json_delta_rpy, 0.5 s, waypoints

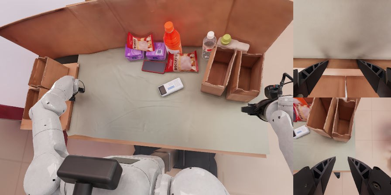R 257 -428 295, 26 -1 -97, 0 -100 0, 33. L 404 649 19, 3 56 -83, -100 -1 -4, 89. Camera 146 -202 978, 22 28 -93, 6 -96 -28

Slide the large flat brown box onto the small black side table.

{"right": {"position": {"x": -0.1, "y": 0.0, "z": -0.1}, "rotation": {"roll": -0.1, "pitch": 0.0, "yaw": 0.0}, "grip": 0.38}, "left": {"position": {"x": -3.1, "y": -9.9, "z": 2.9}, "rotation": {"roll": 0.1, "pitch": 0.3, "yaw": 0.3}, "grip": 1.00}}
